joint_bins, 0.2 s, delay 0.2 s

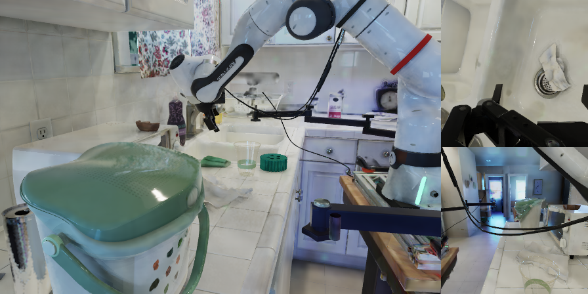R joints -10 48 -21 -79 -32 117 -7, 583 -443 132, -34 -60 -72, -10 78 -61, 88. Camera 435 889 374, 10 -96 -25, -99 -10 0

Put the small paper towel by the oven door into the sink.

128 128 128 128 128 128 128 255
